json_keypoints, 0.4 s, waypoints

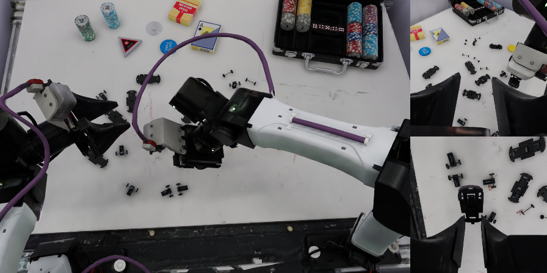R 205 30 96, -5 47 -88, 100 4 -4, 27. L 265 180 224, 53 -84 -8, -84 -54 9, 47. Camera -24 28 803, 37 -2 -93, -7 -100 0
{"right": {"points": [210.8, -26.7, 201.3, 181.5, 28.9, 96.4, 228.0, 30.6, 94.7]}, "left": {"points": [201.7, 280.9, 233.9, 237.3, 161.6, 227.3, 293.7, 197.8, 221.5]}}

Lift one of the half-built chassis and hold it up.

{"right": {"points": [235.0, -106.8, 213.6, 215.6, 7.6, 178.2, 251.3, 7.8, 177.3]}, "left": {"points": [235.8, 181.0, 227.6, 211.0, 59.1, 234.7, 277.8, 63.8, 233.4]}}
